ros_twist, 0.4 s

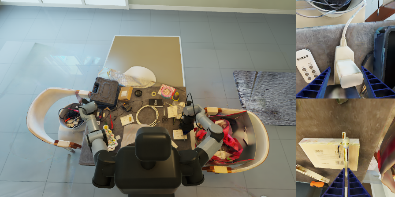R 289 -309 42, -33 11 -94, -4 -99 -10, 7. L 499 463 43, 27 13 -96, 96 -14 25, 67. Camera -90 -9 1401, 47 0 -88, -2 -100 -1

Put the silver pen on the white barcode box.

right_twist: {linear: {x: 0.000, y: -0.001, z: -0.020}, angular: {x: 0.00, y: 0.00, z: 0.00}}
right_gripper: {position: 0.020}
left_twist: {linear: {x: 0.009, y: 0.005, z: -0.037}, angular: {x: -0.02, y: -0.01, z: 0.00}}
left_gripper: {position: 0.027}
